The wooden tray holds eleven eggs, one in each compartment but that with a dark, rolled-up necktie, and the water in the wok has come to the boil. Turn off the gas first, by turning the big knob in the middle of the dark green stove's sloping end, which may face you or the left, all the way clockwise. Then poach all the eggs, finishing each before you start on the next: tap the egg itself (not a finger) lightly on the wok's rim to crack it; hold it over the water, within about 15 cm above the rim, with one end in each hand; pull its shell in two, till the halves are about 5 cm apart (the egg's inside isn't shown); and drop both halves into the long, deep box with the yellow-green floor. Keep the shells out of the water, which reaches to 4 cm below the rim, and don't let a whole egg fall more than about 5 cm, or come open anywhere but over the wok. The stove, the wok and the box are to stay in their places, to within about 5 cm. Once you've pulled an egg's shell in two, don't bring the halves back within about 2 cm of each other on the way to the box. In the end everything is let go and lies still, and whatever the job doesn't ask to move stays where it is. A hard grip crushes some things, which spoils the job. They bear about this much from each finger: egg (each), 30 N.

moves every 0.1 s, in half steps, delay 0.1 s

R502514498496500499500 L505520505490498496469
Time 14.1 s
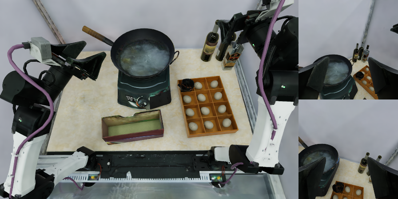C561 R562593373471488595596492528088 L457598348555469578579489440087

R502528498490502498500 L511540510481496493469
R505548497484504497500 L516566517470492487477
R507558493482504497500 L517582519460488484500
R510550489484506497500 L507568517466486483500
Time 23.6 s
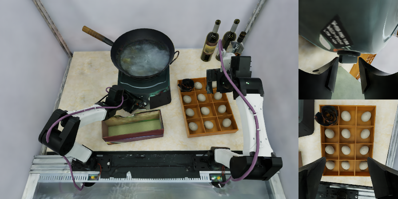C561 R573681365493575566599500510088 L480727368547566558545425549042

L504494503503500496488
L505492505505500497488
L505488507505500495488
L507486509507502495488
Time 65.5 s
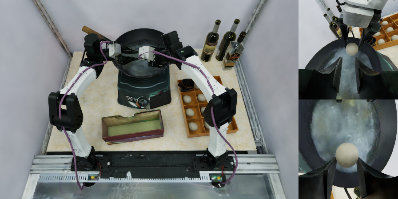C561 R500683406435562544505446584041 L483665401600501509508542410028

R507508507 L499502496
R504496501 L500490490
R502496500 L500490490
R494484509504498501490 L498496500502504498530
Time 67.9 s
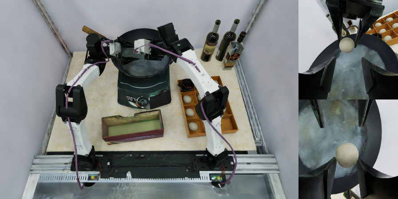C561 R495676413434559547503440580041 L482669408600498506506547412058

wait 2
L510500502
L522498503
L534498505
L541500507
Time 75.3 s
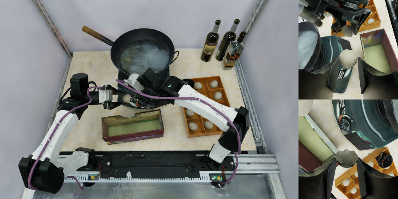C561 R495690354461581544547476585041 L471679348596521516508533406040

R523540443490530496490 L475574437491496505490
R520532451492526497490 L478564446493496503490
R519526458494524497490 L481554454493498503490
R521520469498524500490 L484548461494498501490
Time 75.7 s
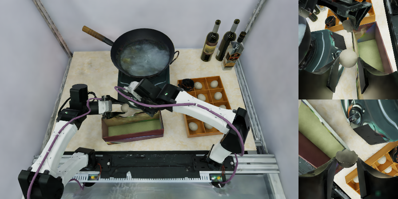C561 R495696345466585541553481583041 L468687340595525517509532406040

R523518469498522498490 L486546463494498501490
R521516471498518498490 L488544464494498501490
R517510480500516500490 L489536468
R519508485502516498490 L490532474
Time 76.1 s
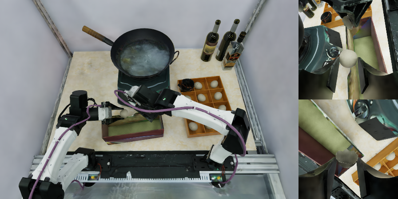C561 R496700340469586540558484580041 L467692335595526518509531405040

R520508487502514498490 L491530478
R518504489504514499490 L491530478494500499490
R518504489504512499490 L493528479494500499490
R518504489504512499490 L494528477494500499490
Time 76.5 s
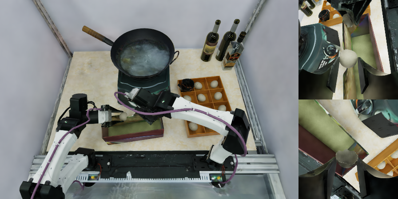C561 R496702338470587539560485578041 L466694333595527518509531405040

R517500493504512499490 L493524481494500499490
R516498499506510499490 L494520485
R516494503506510499490 L496516489
R518496503506508499490 L496514489
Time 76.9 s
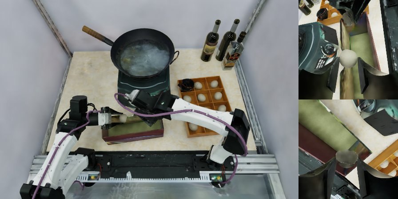C561 R496703336471588539562486577041 L465696332594528518509530405040

R518496503506508499490 L497514491
R518494503506506499490 L497514491
R516494503506506499490 L497512491
R510494502504504499490 L499504492
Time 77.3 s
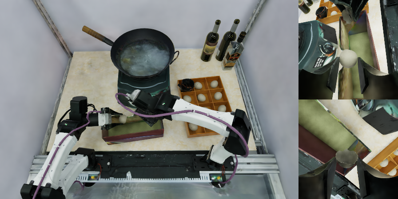C561 R497703337472587540563485576041 L465697331594529518510529405040

R506500501 L501498494
R504504501 L503496494
R502506500 L505496495
R502504498 L503498496
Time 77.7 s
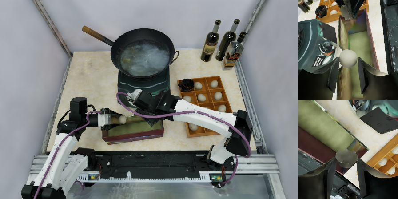C561 R498702337472586543565484574041 L464698331594529518510529405040

R500504498 L503498496
R500504498
R500504498
R500504498
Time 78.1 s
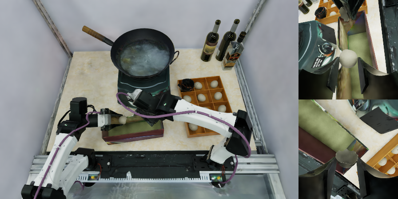C561 R498702337472586543565484574041 L465698331595527517509528405040

R500504498
R500504498
R500504498
hold
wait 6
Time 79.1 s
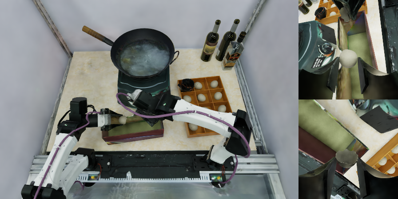C561 R498702337473587542565483575041 L465697331595527517509528405040

hold
hold
R498498500500500502514 L500500500500498500519
R500498500500500502513 L500500502500498500519
R500498500500500502511 L500500502500498500516
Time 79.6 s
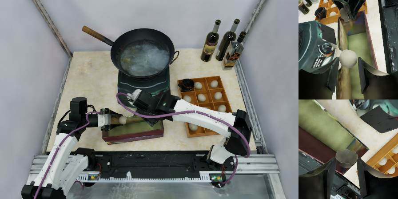C561 R498702337473587542565483575047 L465697330595527517509528405049

hold
hold
hold
hold
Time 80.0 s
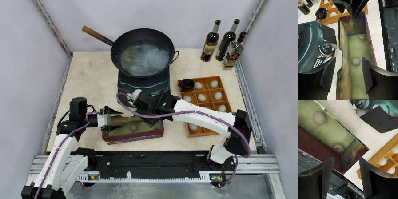C561 R498702337473587542564484575053 L465697330595527518510529405057

R512486502 L492488501
R524476504 L484472499
R552476504500500500500 L485450516502502500500
R580476505498498498500 L488424535507504497500
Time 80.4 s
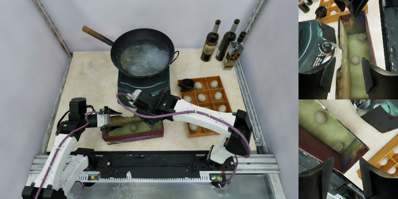C561 R499702336473587541564484575053 L464697331594528519511528405057

R586482506 L497428534505508495500
R593498501493496493500 L507438546506508491500
R590514496491492491500 L516444553508510489500
R596528495487492490500 L522438566512510488500
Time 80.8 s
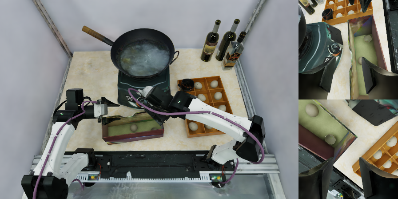C561 R510699338472587541566486574053 L463689338594527518511527404057

R572522493489492490500 L520442554514508490500
R570518493487490492500 L523440556514508488500
R570516493485488492500 L525436559514510488500
R586526491480486489500 L531430576514510486500
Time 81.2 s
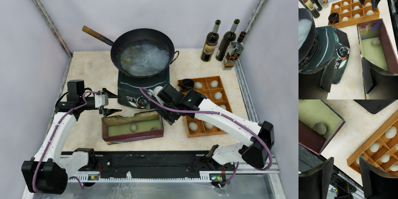C561 R521702338475590536565488575053 L464685347595524518511529405057

R572520491483490489500 L523442560512508490500
R569520487483486489500 L525446559514508490500
R571522485481484489500 L527444561514510488500
R587528485478484488500 L532440580514510486500
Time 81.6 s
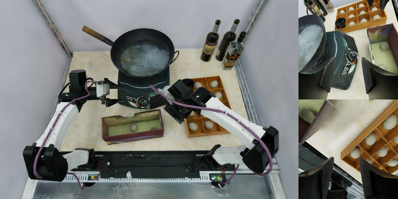C561 R532705338478593529564491576053 L467680357596520517510531406057

R573520487481488491500 L525450561512510490500
R569522485483486493500 L525452561514508490500
R570522483485484494500 L526448563516510490500
R584528483485486494500 L532446580516510488500
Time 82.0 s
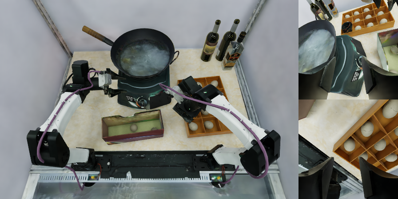C561 R543708339482596522563494577053 L470677368597516516510534406057

R567520484489488494500 L525458563514510490500
R563520484490486496500 L525464563512508490500
R565522484490484498500 L526462563514510490500
R581528485490486498500 L532456582516510488500
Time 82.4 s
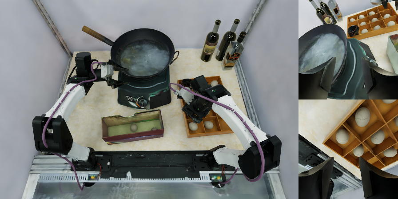C561 R554711338484597518563496578053 L472674378598512514509536407057

R563522486492490499500 L526462563514508490500
R557522485492486501500 L526470563514508490500
R555524486494484501500 L528468565514508490500
R565528486491486503500 L530466578518508491500
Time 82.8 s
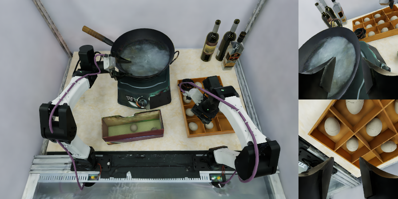C561 R565714338485598515563497578053 L475673389599507512509538408057

R553526488494488501500 L526474565513506492500
R530528491495486503500 L522478552511506494500
R511532492495484503500 L521472544511506494500
R507536493495488503500 L521470544513506494500
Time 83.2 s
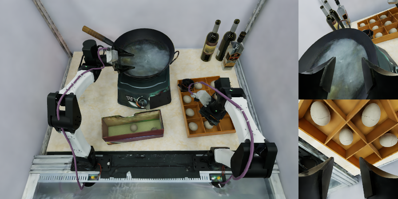C561 R574717337486598513562498578053 L478673399599503510508541409057

R509532497497492504500 L520476540511504494500
R506528501497494504500 L517482531509504495500
R504524501497494504500 L516482527507504495500
R502522500497494504500 L516480525509502497500
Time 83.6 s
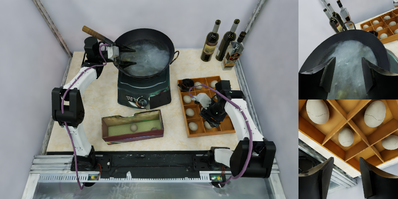C561 R575721336486598512560499580053 L479672405600501509508543410057

R502522498497496504500 L515480523509502497500
R504522499497496504500 L515482523507502497500
R503522496497496504500 L514484525507502497500
R500516498497496504500 L513486520
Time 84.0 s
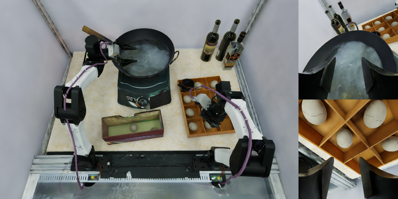C561 R576723337486598512560498580053 L480671407600499508507545411057

R498512498497496506500 L512486514
R498510498497496506500 L511484508
R499508496497496506500 L509482506
R497508495497496504500 L509484506
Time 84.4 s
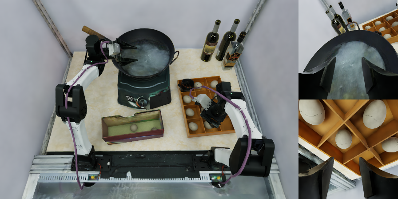C561 R577724337486598513559498580053 L481672409600499507507545411057

R497508493495496503500 L509488506
R497506495 L505496505
R498504498 L501502506
L499504504
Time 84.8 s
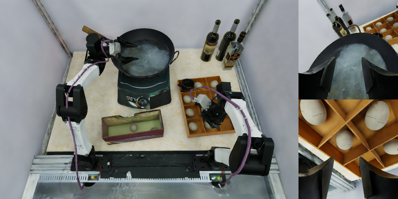C561 R576725337484598511558500581053 L482669409600498506506547412057

L497502504
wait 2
R498506498
R497516495
R495530495
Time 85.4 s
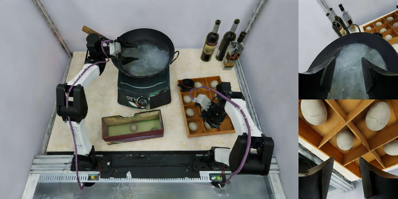C561 R576726336484598510558501582053 L482670409600498506506547412057

R492538499
R493526505
R496526512
R496524514
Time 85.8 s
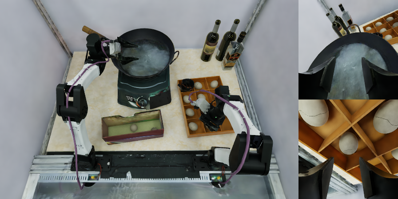C561 R576731334484598509558503582053 L482670409600498506506547412057

R496528510
R495520507
R496516510
R496514512
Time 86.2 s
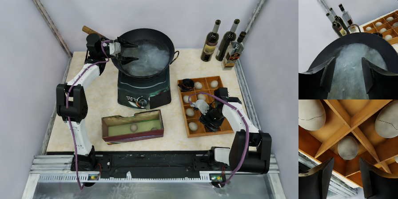C561 R576734335484598509558502582053 L482670409600498506506547412057

R497518508
R495520505
R495520505
R497514506
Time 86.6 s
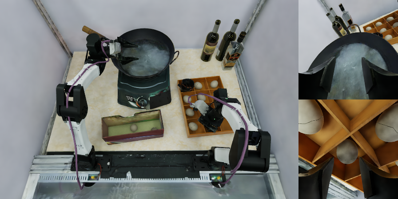C561 R576737335483598510558502582053 L482670409600498506506547412057

R499508504
R502504502
R502504502
R502504502
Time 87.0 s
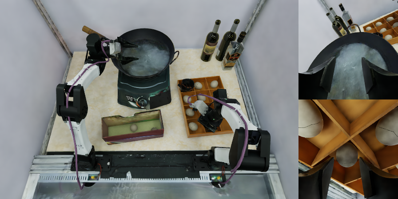C561 R575738336482598510557502582053 L482670409600498506506546412057

R502504502
hold
hold
hold
hold
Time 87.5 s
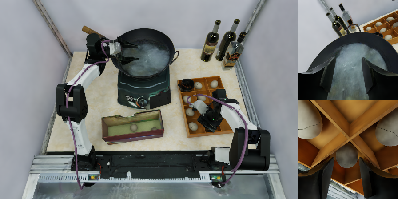C561 R575738336483598510558501581053 L482670409600498506506546412057

hold
hold
R502500500502500500492
R502500500502500500492
